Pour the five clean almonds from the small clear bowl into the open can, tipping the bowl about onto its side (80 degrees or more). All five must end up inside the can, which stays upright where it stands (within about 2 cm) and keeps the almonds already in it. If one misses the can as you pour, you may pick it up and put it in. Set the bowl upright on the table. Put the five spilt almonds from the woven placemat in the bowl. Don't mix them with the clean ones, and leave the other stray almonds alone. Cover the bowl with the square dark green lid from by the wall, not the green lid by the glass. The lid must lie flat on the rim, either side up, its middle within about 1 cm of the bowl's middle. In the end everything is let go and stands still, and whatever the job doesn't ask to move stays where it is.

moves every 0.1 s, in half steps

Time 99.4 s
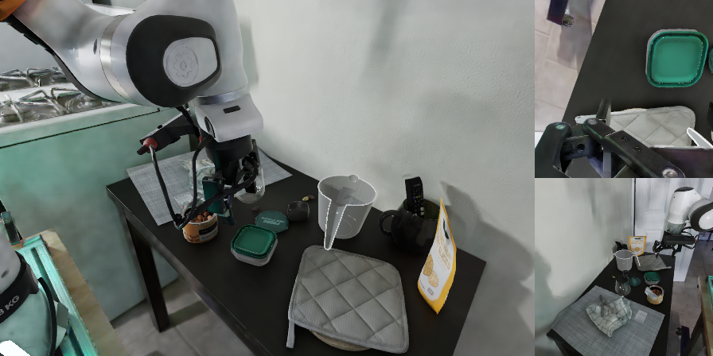C533 R487586349515599501536494593089e404456282

R496502501
hold
hold
hold
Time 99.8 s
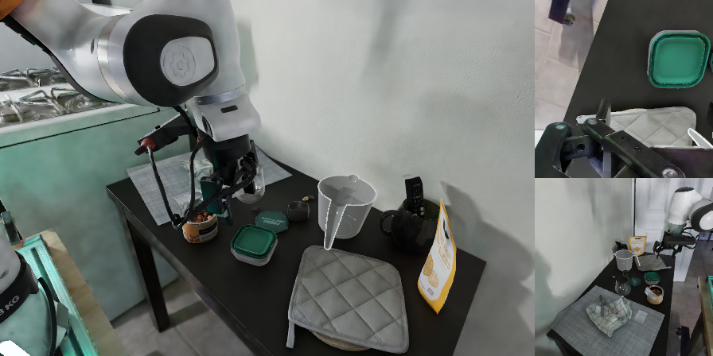C533 R486586349515599500536494593089e404456282

hold
R500502504
R500502504
R501502504
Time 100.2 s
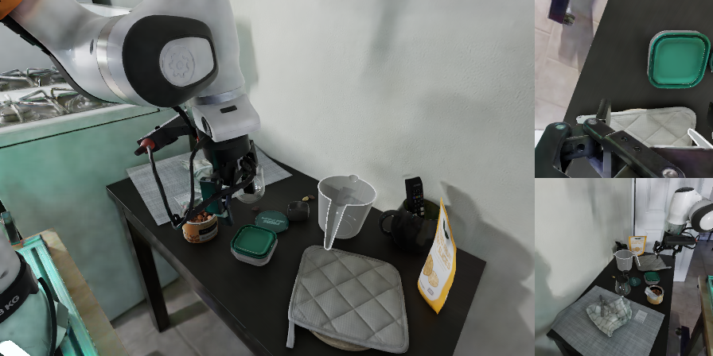C533 R486586349515599500536494593089e404456282

hold
hold
hold
hold
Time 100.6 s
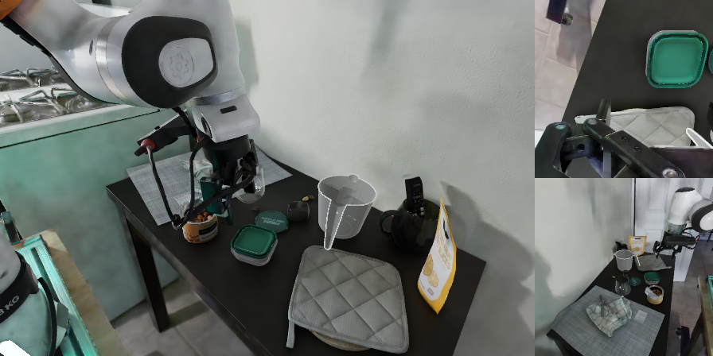C533 R486586349516599501536493593089e404456282

hold
hold
hold
hold
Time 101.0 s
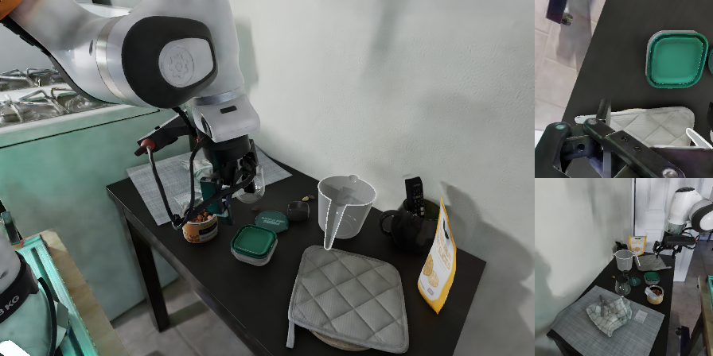C533 R486586349516599501536493593089e404456282

hold
hold
hold
hold
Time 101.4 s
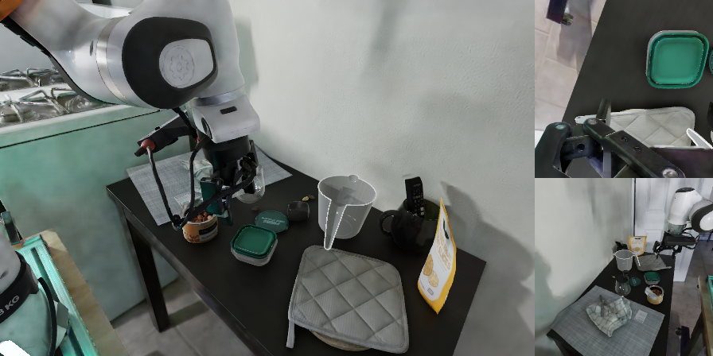C533 R486586349516599501536493593089e404456283

hold
hold
hold
hold
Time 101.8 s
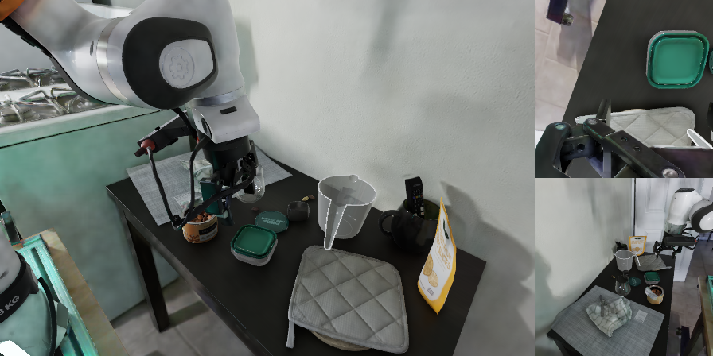C533 R486586349516599501536493593089e404456283

done
